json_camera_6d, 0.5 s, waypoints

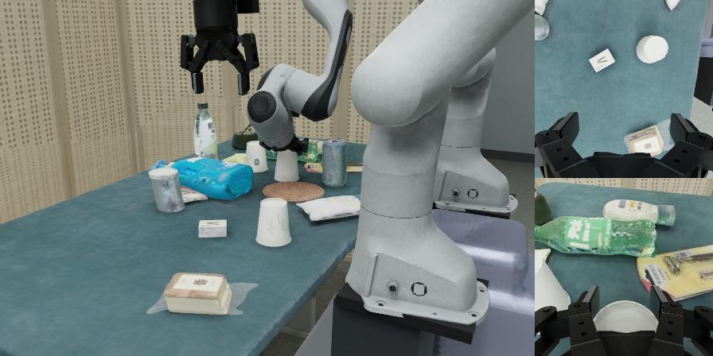R 63 -78 1422, 23 25 94, 96 7 -26, 48. L -84 -157 898, 4 95 30, 90 10 -43, 85. Camera 428, 0 -95 -30
{"right": {"position": [0.063, -0.078, 1.422], "rotation": [0.135, -0.965, 0.226, 0.964, 0.075, -0.256], "gripper": 0.048}, "left": {"position": [-0.084, -0.157, 0.898], "rotation": [0.437, -0.287, 0.852, 0.899, 0.101, -0.427], "gripper": 0.085}}

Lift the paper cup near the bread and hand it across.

{"right": {"position": [0.060, -0.080, 1.421], "rotation": [0.153, -0.960, 0.236, 0.961, 0.089, -0.261], "gripper": 0.047}, "left": {"position": [-0.097, -0.158, 0.929], "rotation": [0.139, -0.484, 0.864, 0.935, -0.223, -0.276], "gripper": 0.085}}
